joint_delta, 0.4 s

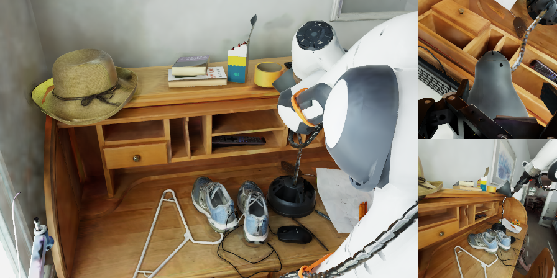R joints -4 -18 -18 -137 -41 160 -4, 559 -226 449, 58 -39 -71, -7 85 -52, 89. Camera -271 269 908, 82 -20 -54, -24 -97 0

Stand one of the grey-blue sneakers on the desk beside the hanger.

R538447519439554427497499
